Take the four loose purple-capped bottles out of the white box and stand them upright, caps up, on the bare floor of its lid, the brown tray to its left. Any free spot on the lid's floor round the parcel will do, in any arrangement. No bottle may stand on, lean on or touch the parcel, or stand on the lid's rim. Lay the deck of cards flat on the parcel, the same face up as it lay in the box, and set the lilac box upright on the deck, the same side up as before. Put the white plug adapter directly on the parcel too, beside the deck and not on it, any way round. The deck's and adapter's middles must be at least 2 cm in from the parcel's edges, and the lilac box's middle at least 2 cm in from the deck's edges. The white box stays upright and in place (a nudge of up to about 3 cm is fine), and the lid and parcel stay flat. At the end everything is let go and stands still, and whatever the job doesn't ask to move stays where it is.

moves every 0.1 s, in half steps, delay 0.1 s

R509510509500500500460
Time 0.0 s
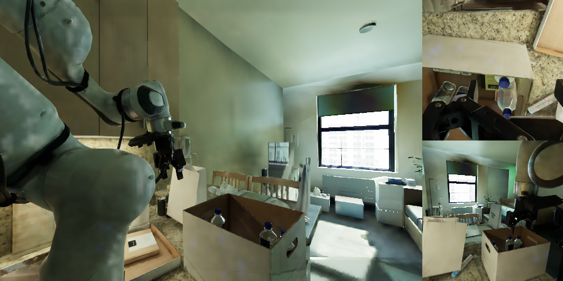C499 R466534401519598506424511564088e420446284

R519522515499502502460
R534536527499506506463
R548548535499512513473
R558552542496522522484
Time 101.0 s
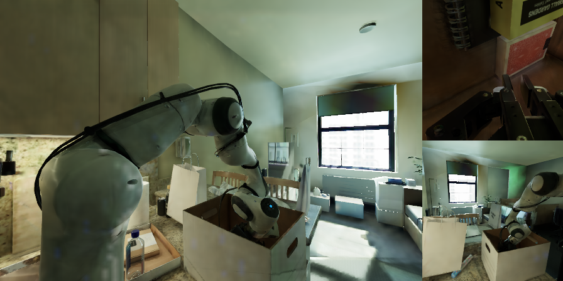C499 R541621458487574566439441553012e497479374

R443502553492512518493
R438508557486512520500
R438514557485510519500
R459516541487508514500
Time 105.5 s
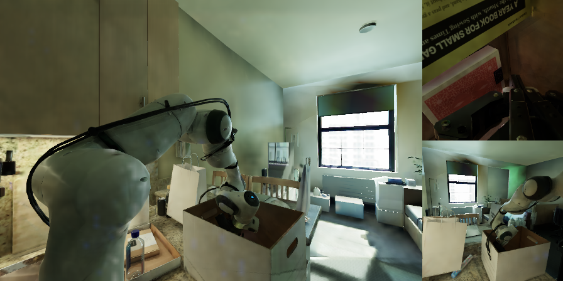C499 R524624475479577560455438564000e490485382

R556480431513490482521
R537482449510492487518
R528482458510492487508
R523482464510492487500
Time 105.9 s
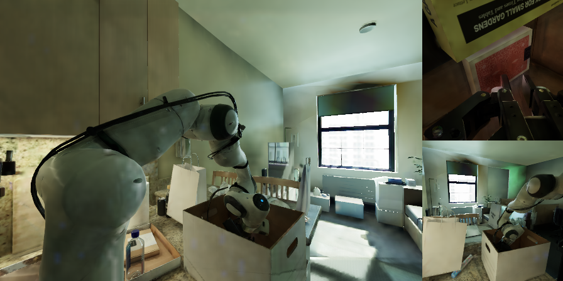C499 R534623466483576562448439560021e495482378

R520484465509492486500
R519484469507494490500
R517488473506494492500
R513490477508496493500
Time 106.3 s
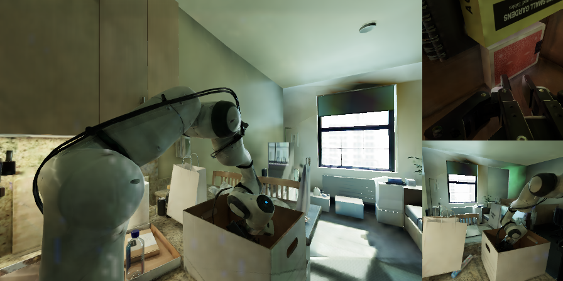C499 R537622462485576563444441557021e496481376

R512494479508496493500
R511496481508496493500
R511496481506496492500
R513496482505498494500
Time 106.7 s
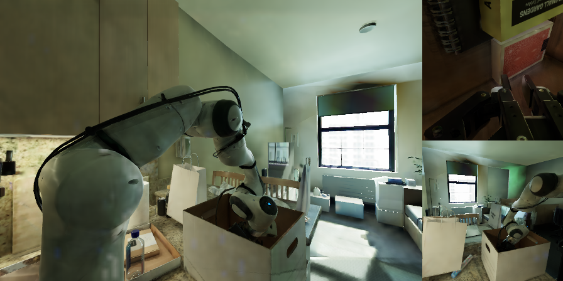C499 R540622460485575564441441555021e497480375

R509496484505498494500
R505494489506498496500
R502494492506498496500
R499494493505498498500
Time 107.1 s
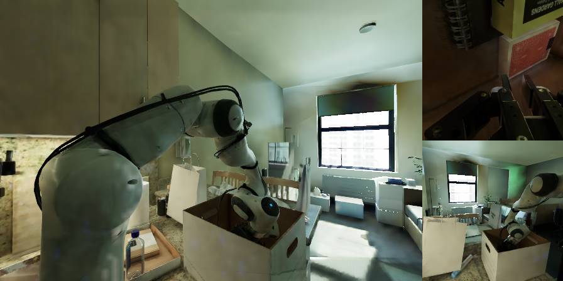C499 R542622458486575565439442554021e498480375

R498494495
R498494495
R498494495
R499494497
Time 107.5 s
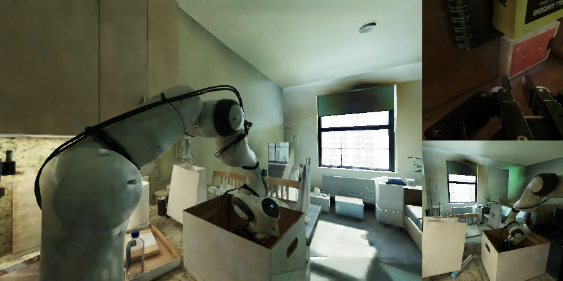C499 R542622458486574565439442553021e498480374

R498494499
R497496501
R497498501
hold
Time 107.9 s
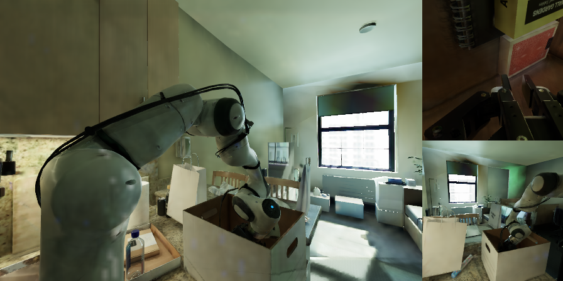C499 R542621457486574566438442552021e499480373

hold
hold
hold
hold
R485498513498504504479
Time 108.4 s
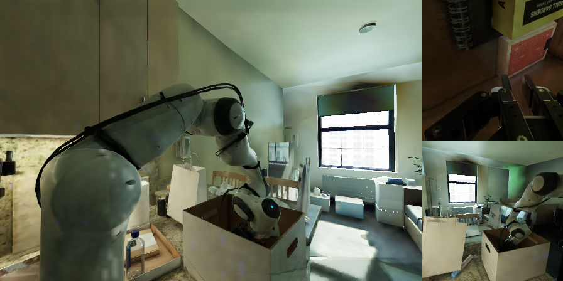C499 R541621457486574566438441552021e498479373

R470494528496506509479
R451496544493510515482
R441502552490512517493
R439508556485512517500
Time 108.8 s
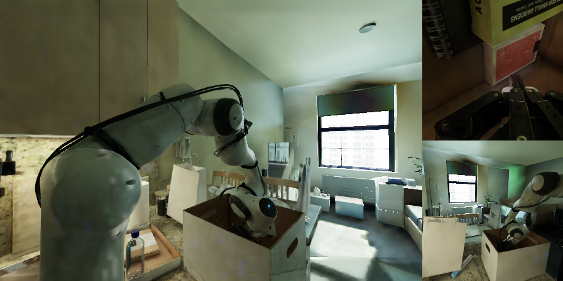C499 R537620461484572567442438553000e498479374

R440514558484512517500
R464514545486510511500
R472516542486508511500
R481518537489508510500
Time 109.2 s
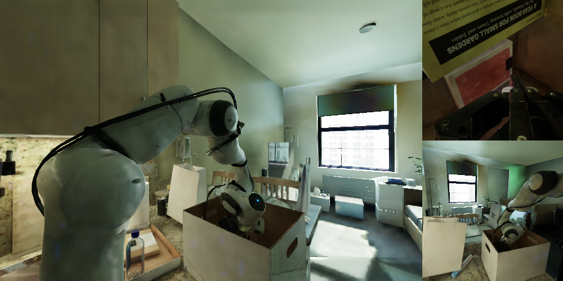C499 R527620468480574565449436558000e494479377

R483522536489508510500
R489524533490508508500
R490530531489506506500
R494532528489506504500
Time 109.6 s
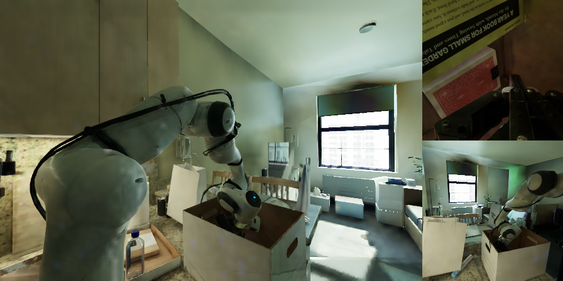C499 R522619472477574563455434561000e492480379

R495534526490506502500
R497534525490506502500
R497532525490506502500
R497532525490504502500
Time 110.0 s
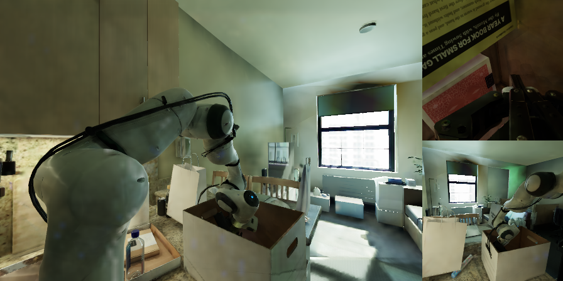C499 R520620474476575562458434563000e491481381

R498530523490504502500
R502528519493504501500
R506526516494504499500
R509526513495504497500
